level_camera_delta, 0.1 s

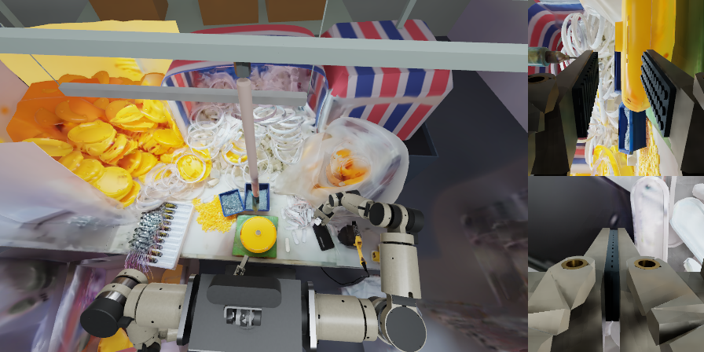R 289 1188 365, 0 100 0, -70 0 71, 0. L -94 1159 175, 41 -2 91, 1 100 1, 26. Camera 1219, 0 88 48, 100 0 0

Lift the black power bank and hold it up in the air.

R500502500500500500500 L500500500500500500499
